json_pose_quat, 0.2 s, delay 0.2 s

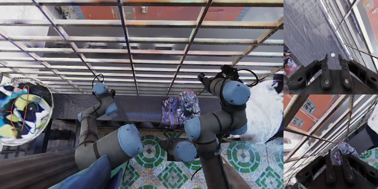R 366 -284 423, 46 3 -89, -57 -76 -32, 30. L 334 281 33, 0 0 -100, 87 -50 0, 40. Camera 76 1 1200, 26 4 -96, 4 -100 -3
{"right": {"position": [0.366, -0.284, 0.423], "rotation": [0.094, -0.912, 0.335, -0.218], "gripper": 0.030}, "left": {"position": [0.334, 0.281, 0.033], "rotation": [0.000, -0.865, -0.502, -0.003], "gripper": 0.040}}

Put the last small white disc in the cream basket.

{"right": {"position": [0.365, -0.284, 0.423]}, "left": {"position": [0.333, 0.281, 0.016], "rotation": [0.000, -0.865, -0.502, -0.002]}}
